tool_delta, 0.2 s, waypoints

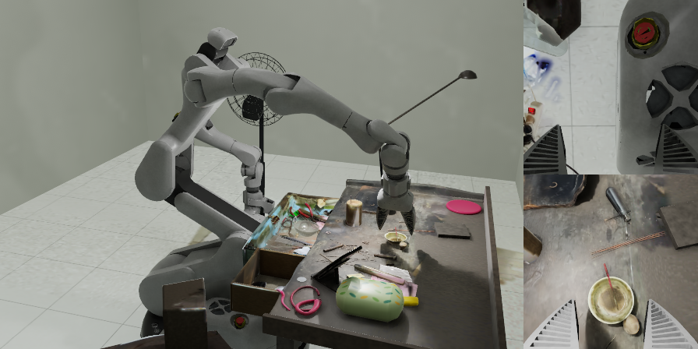R 422 731 1511, 17 91 39, 92 -1 -40, 87. L -38 1088 2120, 0 100 0, -30 0 -95, 119. Base. Camera 791, 0 34 94, 100 0 0

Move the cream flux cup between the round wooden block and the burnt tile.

R497501524500499500501 L500500500500500500499 B500500500
